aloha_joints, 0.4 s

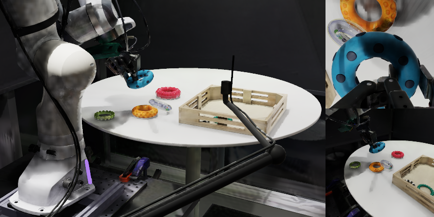R joints -20 -19 31 -160 -24 160 35, 445 49 106, 35 -22 -91, 6 97 -21, 29. Camera -813 -697 503, 85 42 -32, 45 -89 0
[-0.347, -0.325, 0.548, -2.796, -0.414, 2.786, 0.603, 0.33]

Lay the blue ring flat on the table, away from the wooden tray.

[-0.216, 0.158, 0.544, -2.273, -0.185, 2.407, 0.469, 0.00]
